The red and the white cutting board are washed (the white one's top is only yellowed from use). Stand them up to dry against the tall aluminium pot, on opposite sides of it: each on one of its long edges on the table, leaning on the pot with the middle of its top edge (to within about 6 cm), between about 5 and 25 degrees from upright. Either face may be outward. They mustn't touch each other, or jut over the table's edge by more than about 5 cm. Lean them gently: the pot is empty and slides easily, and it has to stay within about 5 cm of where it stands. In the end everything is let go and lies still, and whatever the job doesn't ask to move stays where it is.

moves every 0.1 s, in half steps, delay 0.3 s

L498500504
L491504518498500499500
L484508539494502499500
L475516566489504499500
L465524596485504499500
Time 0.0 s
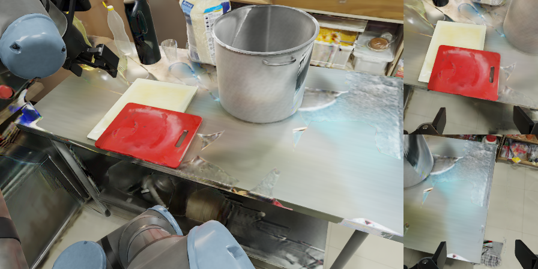C546 R622591350509588547598500482087 L432592392509588546598501479088

L462540626480506500500
L459562656478508500500
L464588682475508501500
L472616704472510502500
L486648721469510505500
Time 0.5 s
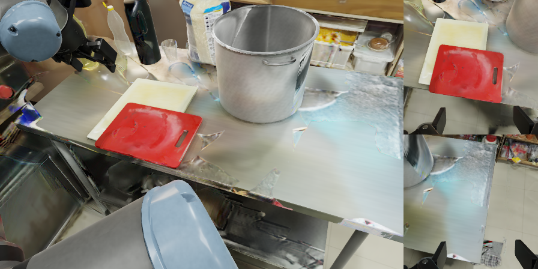C546 R622591350509588547598500482087 L427596405511591540597498477088

L495624675476508504500
L508650679475510506500
L523676681476510509500
L524646642481508507500
L537676650479508508500
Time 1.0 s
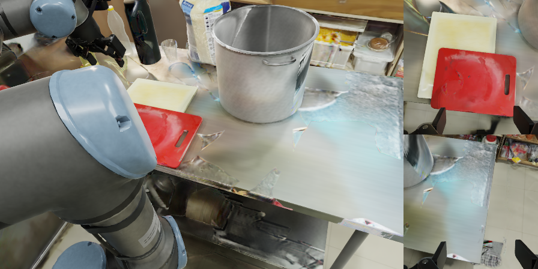C546 R622591350509588547598500482087 L424614433511596526596496473088

L552704651478510509500
L545666619483508508500
L558694620482508509500
L568710614482508509500
L577730609481510511500
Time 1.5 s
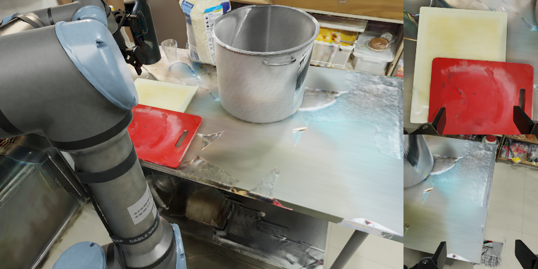C546 R622591350509588547598500482087 L428640456508599514595497469088

L563686583485508508500
L565682568487508509500
L562668556487506509500
L556652544489506508500
L546622533492504507500
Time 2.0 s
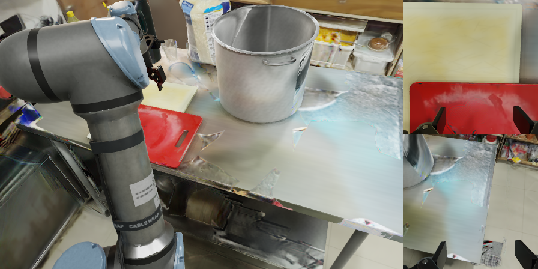C546 R622591350509588547598500482087 L438669472504600505594498465088

L532584522496504505500
L521550512
L512526508
L506512505
L503506504
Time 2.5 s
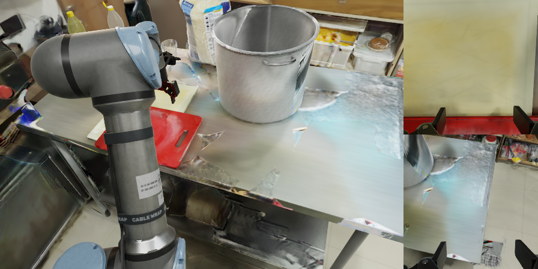C546 R622591350509588547598500482087 L445688477500600501593500463088

hold
hold
hold
hold
hold
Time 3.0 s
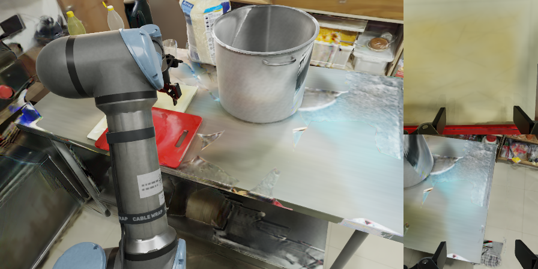C546 R622591350509588547598500482087 L445690477500600500593500462088

L500500500
L500502500
L500504500
L500506500
L500508500
L499510497
L499512497
L499512497
L499512497
L499512497
L499512497
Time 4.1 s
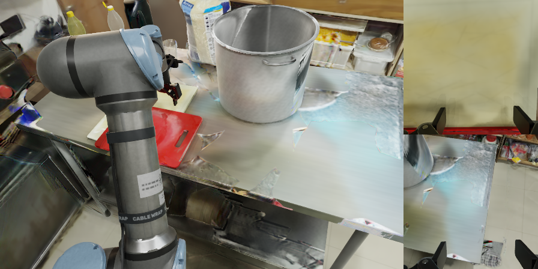C546 R622591350509588547598500482087 L445690478500600501593501462088

L499512497
L499510497
L499510497
L499510497
L499510497
